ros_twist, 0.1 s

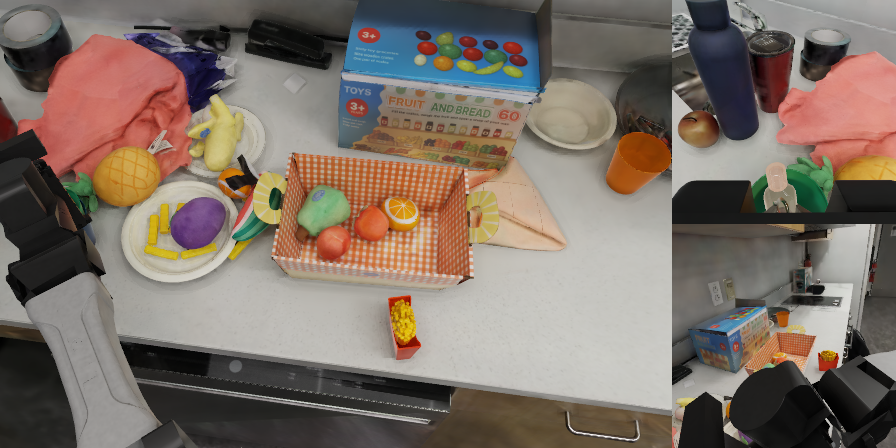R 507 439 108, 66 62 -44, 69 -73 0, 15. Camera 156 -1 769, 50 6 -86, 13 -99 0

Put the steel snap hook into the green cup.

twist: {linear: {x: -0.002, y: -0.003, z: -0.003}, angular: {x: 0.00, y: 0.00, z: 0.00}}
gripper: {position: 0.000}
